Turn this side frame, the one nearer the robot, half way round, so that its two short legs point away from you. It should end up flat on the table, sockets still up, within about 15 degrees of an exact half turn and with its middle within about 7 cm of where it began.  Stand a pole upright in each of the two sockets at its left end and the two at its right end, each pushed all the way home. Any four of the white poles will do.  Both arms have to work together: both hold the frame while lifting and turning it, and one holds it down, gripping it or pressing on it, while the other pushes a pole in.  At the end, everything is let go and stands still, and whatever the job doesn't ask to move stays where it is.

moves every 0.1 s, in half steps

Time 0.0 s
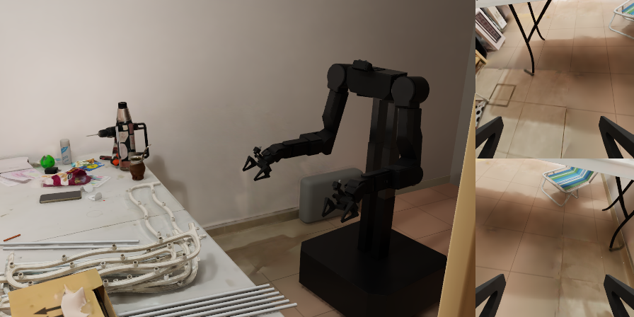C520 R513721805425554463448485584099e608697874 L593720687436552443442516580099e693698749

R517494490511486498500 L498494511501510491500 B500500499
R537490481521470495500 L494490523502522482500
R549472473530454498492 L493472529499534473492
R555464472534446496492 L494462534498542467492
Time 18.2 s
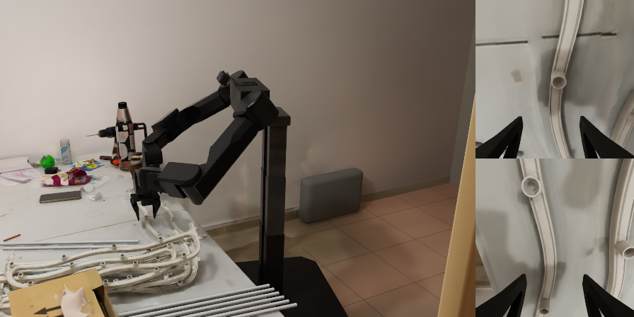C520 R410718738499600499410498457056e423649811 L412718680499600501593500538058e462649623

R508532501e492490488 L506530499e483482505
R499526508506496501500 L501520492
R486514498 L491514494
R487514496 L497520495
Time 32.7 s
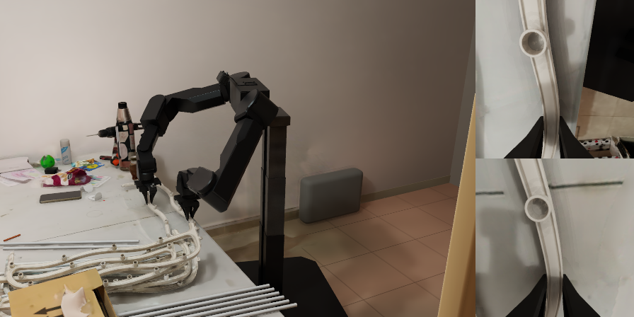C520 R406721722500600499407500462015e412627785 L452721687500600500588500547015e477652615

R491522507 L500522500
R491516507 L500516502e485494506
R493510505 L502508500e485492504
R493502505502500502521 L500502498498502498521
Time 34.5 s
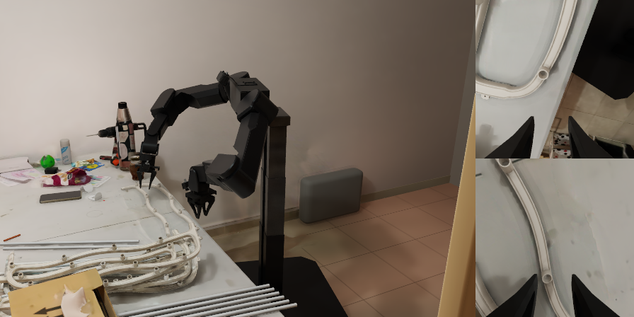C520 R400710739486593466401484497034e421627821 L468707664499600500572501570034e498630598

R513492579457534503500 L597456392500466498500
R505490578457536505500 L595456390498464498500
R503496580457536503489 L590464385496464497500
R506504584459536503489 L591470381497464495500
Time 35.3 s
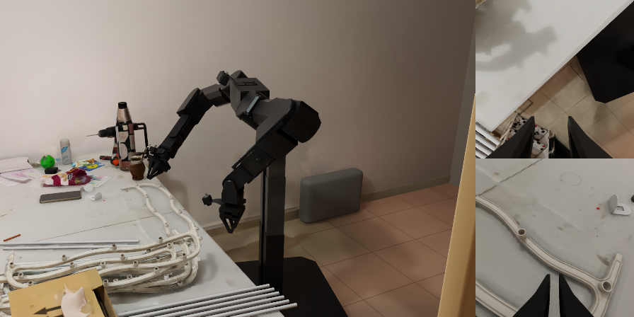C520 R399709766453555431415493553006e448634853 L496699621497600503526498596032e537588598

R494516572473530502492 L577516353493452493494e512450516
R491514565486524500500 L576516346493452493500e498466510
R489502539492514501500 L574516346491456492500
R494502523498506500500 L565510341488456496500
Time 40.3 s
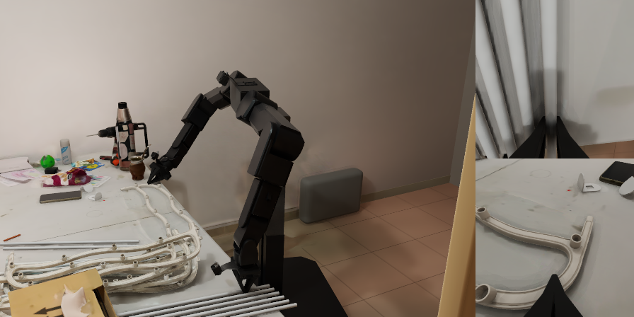C520 R396720777441545433424498565000e452641853 L505725573500600500469500595010e524605594

R513512496 L497502504500502498490
R513512496 L497502504500502498492
R513512496 L495502505502502500492
R513512496 L495502505502502500492
R513512496 L509476508499500504492
R513512496 L520448511497500508492
R513512496 L534424518494500521492
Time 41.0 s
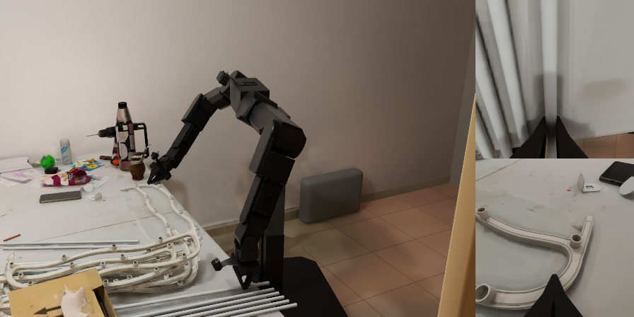C520 R396720777441545433424498565000e452641853 L505722576494600499471499596009e526601594

R512512498 L546410504489498531492
R512512498 L556418503486498538492
R512512498 L547430512484498546492
R512512500 L538440529486498546492
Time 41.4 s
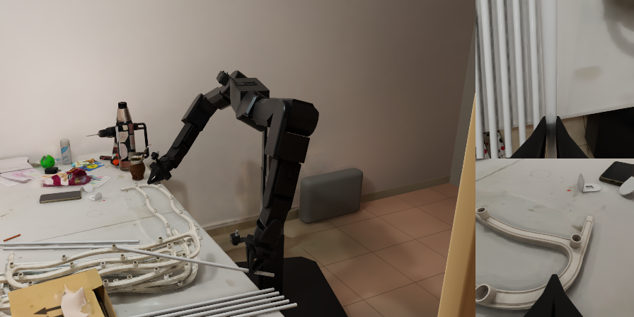C520 R396720777441545433424498565000e452641853 L510708576461591488471500596009e534589597

R512512498 L528444537486498546492
R512512500 L502448577494508539492
R512512498 L473448613497518532492
R512512500 L447452637501518533492e501478506
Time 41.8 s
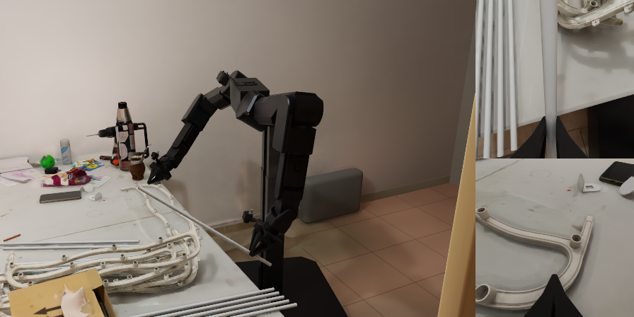C520 R396720777441545433424498565000e452641853 L508700591437576487481501598009e537586599

R512512498 L440458644503518531492e488494500
R512512498 L449468648506520523492
R512512498 L435468651508520528492
R512512498 L435470651505520529492
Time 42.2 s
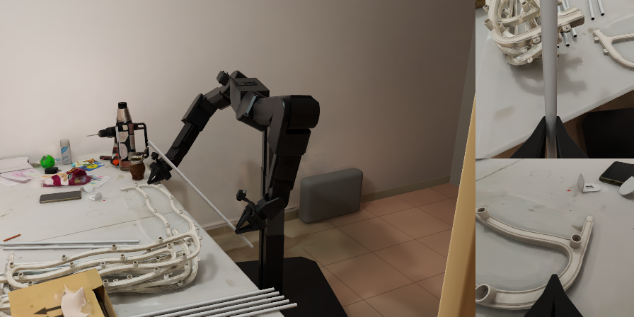C520 R396720777441545433424498565000e452641853 L496694616422563495496502600009e533590597

R512512498 L437470650508520528492
R512512498 L431472649508522528492
R512512498 L424470642507520530492e442602482
R512512498 L420476641514520529492
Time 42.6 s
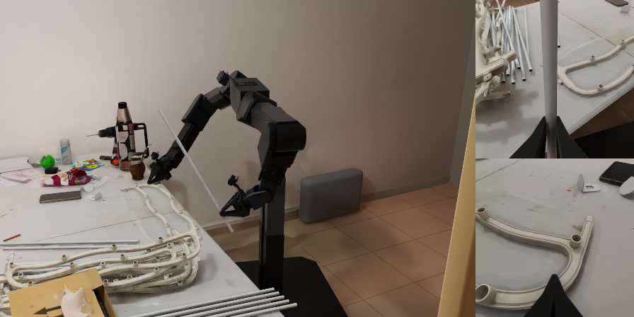C520 R396720777441545433424498565000e452641853 L483690642412546508511503599009e524608594

R512512500 L424480640516522527492
R512512498 L415478624513520531492
R512512498 L410480619513520531492
R512512498 L404480616511522532492
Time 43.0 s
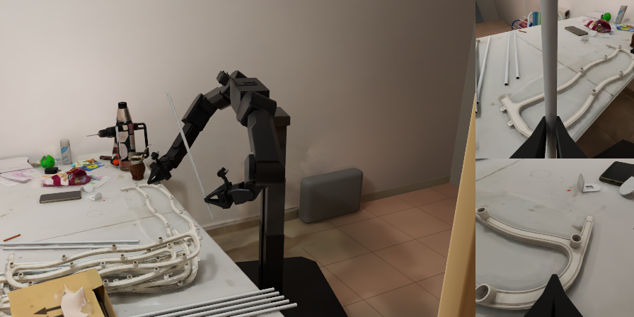C520 R396720777441545433424498565000e452641853 L467688668408528526527498596009e511633597

R512512498 L405482612511520530492e437602538
R512512498 L404488604509520532492e438592545
R512512500 L407494598507518532492
R512512498 L409502601501520518492
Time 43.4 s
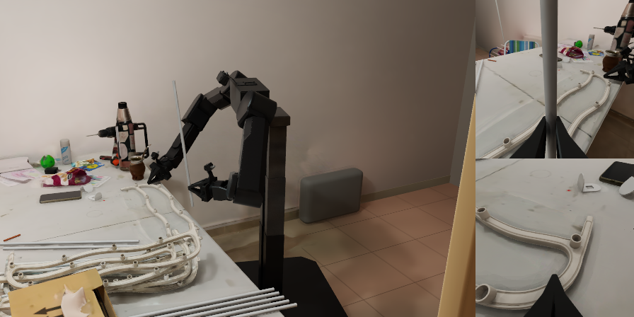C520 R396720777441545433424498565000e452641853 L450687692409509541541497591009e496652606

R512512500 L398494601500520514492
R512512500 L399486599502520512492e414532557
R512512498 L401492599501518508492e420526558
R512512498 L399492595499516508492
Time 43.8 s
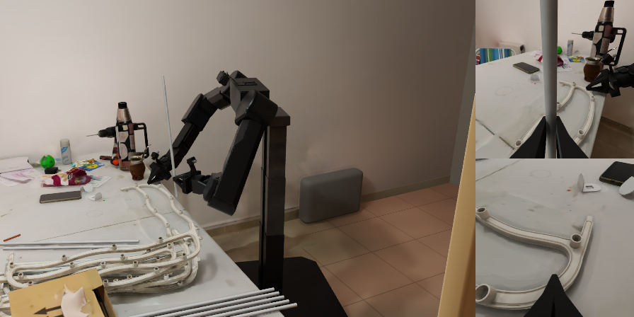C520 R396720777441545433424498565000e452641853 L433687715417505556556497583009e478660619

R512512500 L397490599499518508492
R512512498 L395492596499518508492
R512512498 L393496594499516508492e428502569
R512512498 L392496592499516508492e435502572
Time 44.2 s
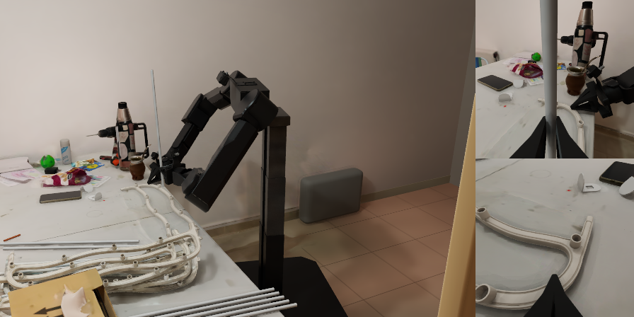C520 R396720777441545433424498565000e452641853 L417685738428501569569497572009e461661635

R512512500 L388498589499514506492
R512512500 L384498588497514506492
R512512498 L382496590497514506492
R512512498 L389500581497512506492e445484588
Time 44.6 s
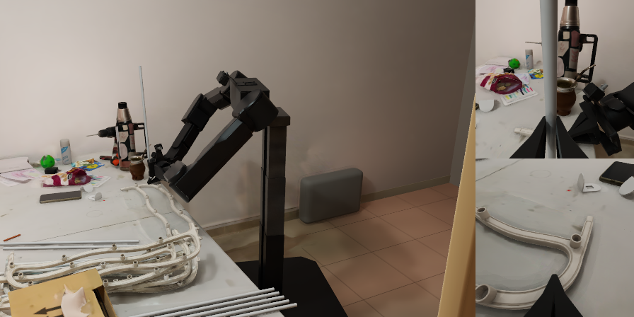C520 R396720777441545433424498565000e452641853 L400685761440500580580498560009e448659652

R512512498 L395502570497510506492e456486586
R512512498 L409510546497504504492
R512512498 L420514529497502504492
R512512498 L442524509
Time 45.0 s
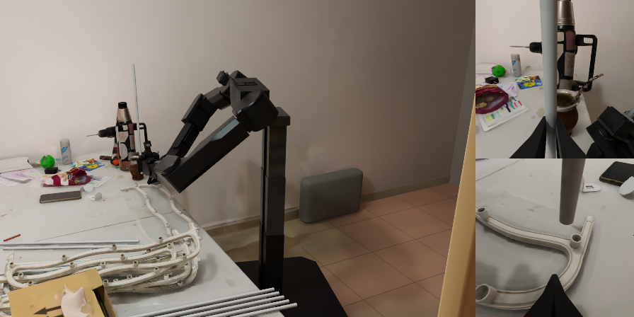C520 R396720777441545433424498565000e452641853 L389686775447498585585499553009e441657667

R512512498 L454536497496494501492
R512512500 L472542487
R512512498 L482544485
R512512500 L492536487
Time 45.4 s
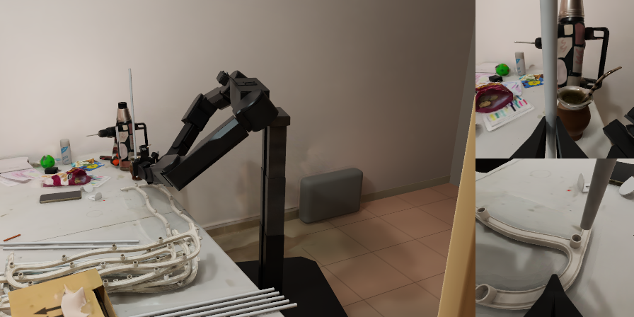C520 R396720777441545433424498565000e452641853 L384692775446498584584500554009e441658672

R512512500 L496524487
R512512498 L496508489
R512512500 L493502491
R512512500 L496504489
R512512500 L494504489
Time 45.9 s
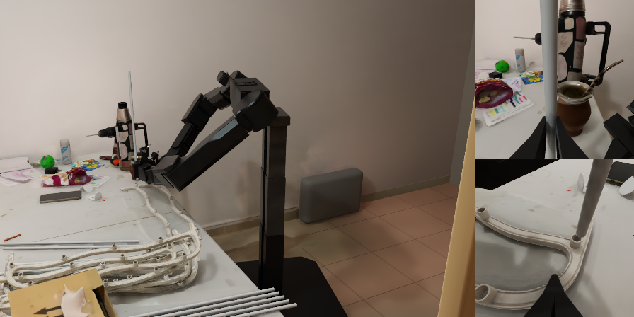C520 R396720777441545433424498565000e452641853 L384693775446498584584500554009e441659673

R512512500 L493502491
R512512498 L494502489
R512512500 L495502491
R512512500 L497502493
R512512498 L497502493
R512512498 L499502494
R512512498 L499502496
R512512500 L499502496
R512512498 L499502496
R512512500 L499500496
R512512498
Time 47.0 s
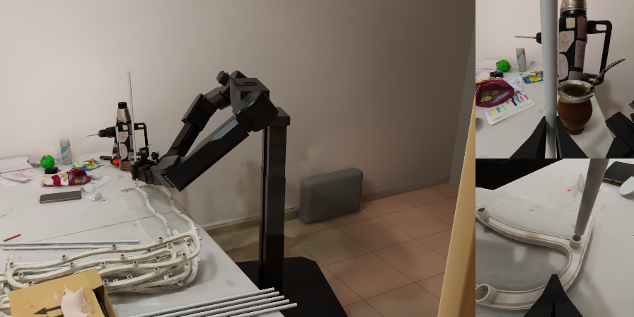C520 R396720777441545433424498565000e452641853 L384694774445499584584500555009e441659672

R512512500
R512512498
R512512498
R512512500 L498504498
R512512500 L495508493
R512512498 L493514493
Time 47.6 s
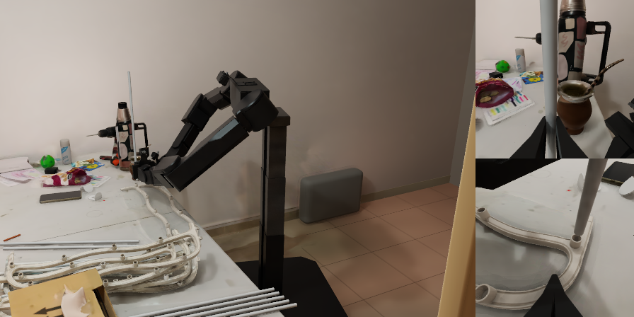C520 R396720777441545433424498565000e452641853 L384694774446498584584500554009e441659672

R512512500 L491518492
R512512500 L495520495
R512512500 L500520500
R512512500 L505522505
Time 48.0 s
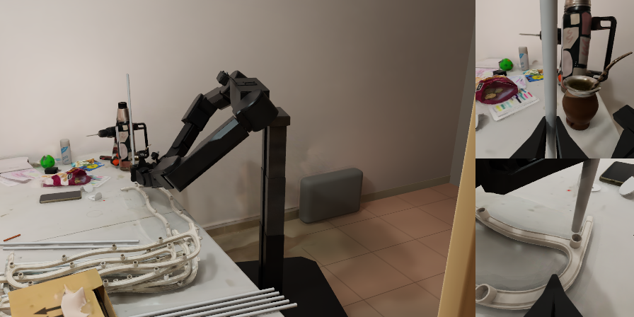C520 R396720777441545433424498565000e452641853 L382697771445498583583501555009e441659672

R512512500 L505522507
R512512498 L504514511
R512512500 L506506513
R512512500 L506504515
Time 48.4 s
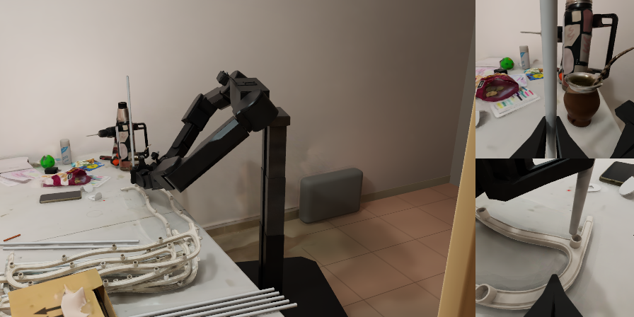C520 R396720777441545433424498565000e452641853 L382698771445498583583501555009e442659673

R512512498 L506504515
R512512500 L506504513
R512512500 L506504515
R512512500 L506504511
R512512500 L507504507
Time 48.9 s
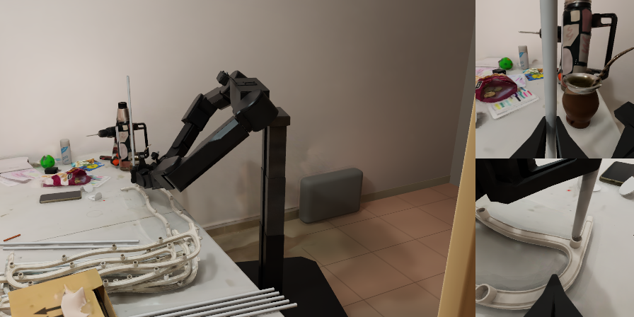C520 R396720777441545433424498565000e452641853 L382698772445498583583501555009e442659674

R512512498 L506504503
R512512498 L506504503
R512512500 L504504503
R512512500 L504504503
R512512498 L504504503
R512512498 L504504501
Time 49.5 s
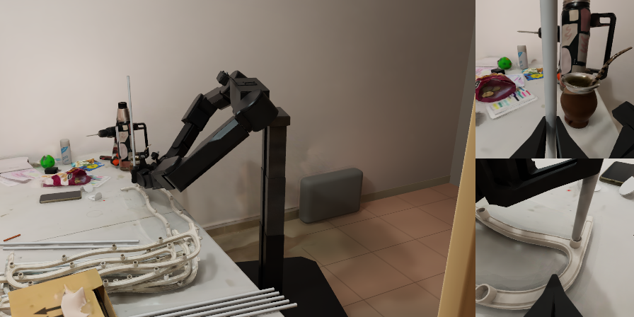C520 R396720777441545433424498565000e452641853 L383698773445498584584500555009e442660674

R512512498
R512512500 L496498497
R512512500 L496498497
R512512500 L497498495
R512512500 L496498497
R512512500 L496498497
R512512500 L496506497
R512512500 L496516497
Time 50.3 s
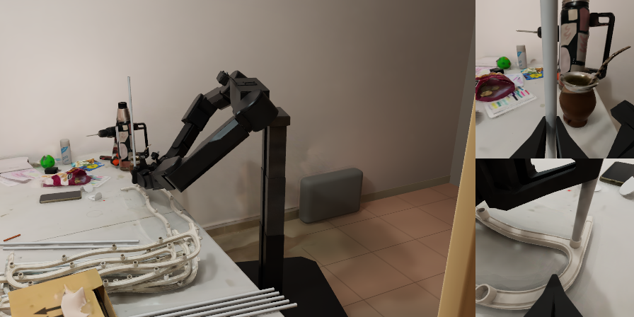C520 R396720777441545433424498565000e452641853 L383699773446498584584500554009e442660674

R512512500 L496524497
R512512500 L498528498
R512512500 L498524500
R512512502 L496522501
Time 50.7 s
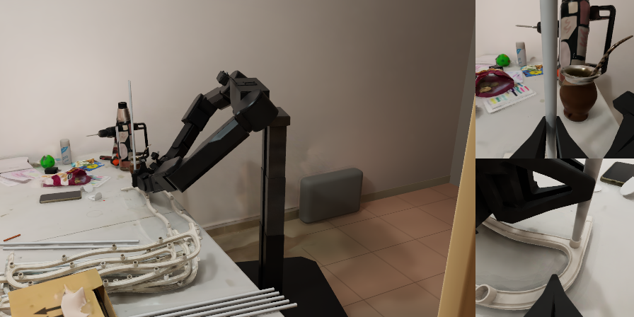C520 R396720776441545433424498565000e452642853 L383703772446497584584500554009e442661676

R512512502 L496518499
R512512502 L496512499
R512512502 L498512500
R512512502 L498512500
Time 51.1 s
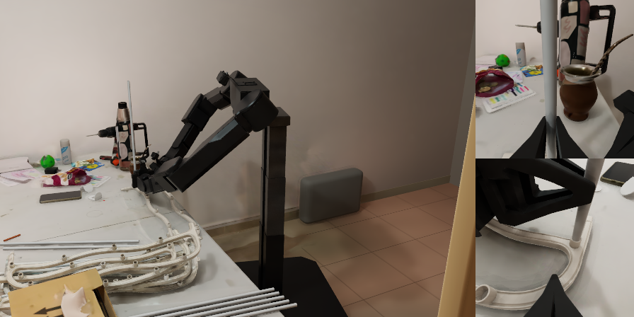C520 R396720776441545433424498565000e452642853 L383703773446497584584500554009e443662677

R512512502 L498512500
R512512502 L500512500
R512512502 L498512500
R512512502 L500512500
R512512502 L500512500
R512512502 L500512500
R512512502 L500512500
R512512502 L500512500
R512512502 L500512500
R512512502 L500512500498498498522
R512512502 L500512500498498498522
R512512502 L500510500500498498518
R512512502 L499494504
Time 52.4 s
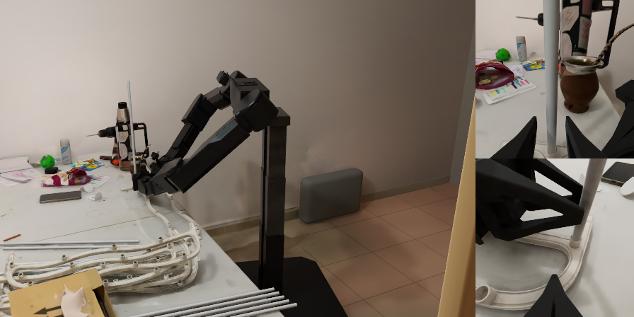C520 R396720776441545433424498565000e452642853 L383707772445500584584499555029e443663677

R512512502 L495486505
R512512502 L495486505
R512512502 L497490504
R512512502 L511484480
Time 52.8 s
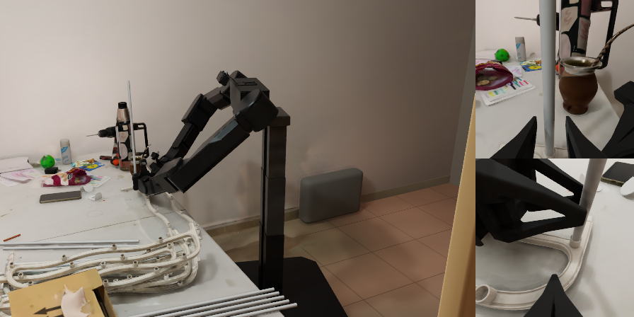C520 R396720776441545433424498565000e452642853 L384706773445499584584499555029e444663676

R512512502 L528474456
R512512502 L551470421499498496500
R512512502 L560478392496492489500
R512512502 L581476388497492483500
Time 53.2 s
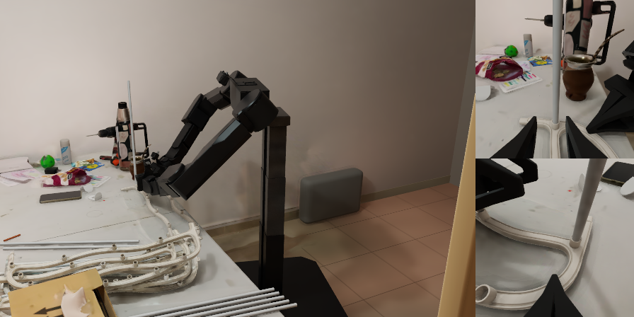C520 R396720776441545433424498565000e452642853 L391703758441505581581499559029e448662658

R512512502 L600476395500490478500
R512512502 L612482399500490474500e592516369
R512512502 L610484396498490473500e601512377
R512512502 L601478389498486477500
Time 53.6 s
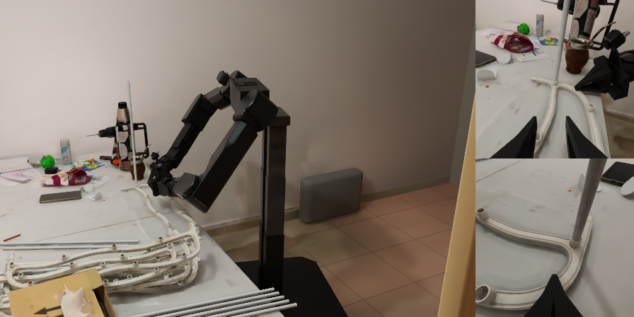C520 R396720776441545433424498565000e452642853 L409703737436520574574489567029e464663634

R512512502 L597474388498486477500
R512512502 L597474390498486477500
R512512502 L601482391496486477500
R512512502 L601484391496486475500e610456411
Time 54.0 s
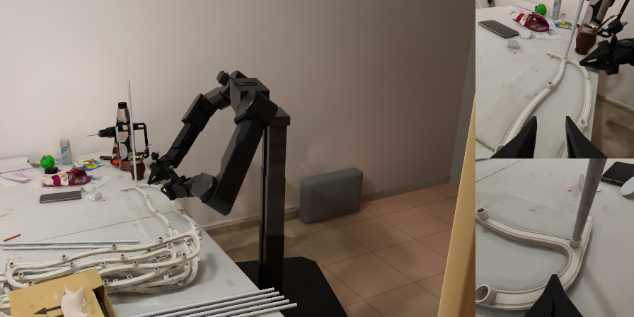C520 R396720776441545433424498565000e452642853 L426700715433534566564481575029e480656616

R512510502 L599482389494486475500e613444415
R512512502 L598482386494484475500
R512512502 L595480388494486477500
R512512502 L593482388492486476500
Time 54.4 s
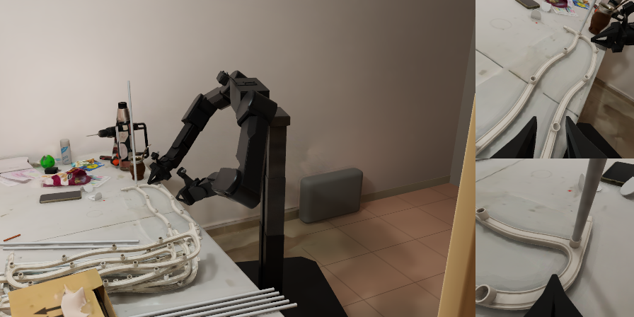C520 R396720776441545433424498565000e452642853 L444699693434549556551475582029e500643602

R512512502 L593486388492484476500
R512512502 L595484388492484476500
R512512502 L597486388490486474500
R512512502 L596486386490484474500
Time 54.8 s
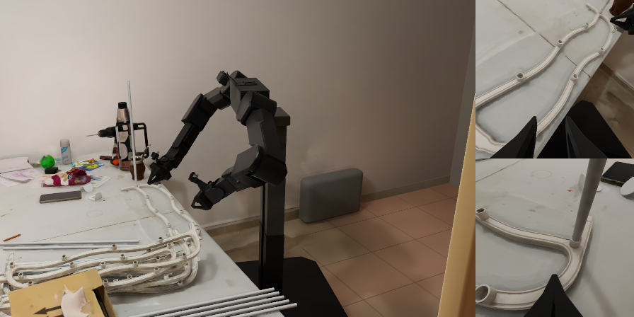C520 R396720776441545433424498565000e452642853 L461697671437562547538472588029e516620594

R512512502 L596490386490484474500
R512512502 L598492386488484474500
R512512502 L595496380486482473500
R512512502 L592502371484482473500
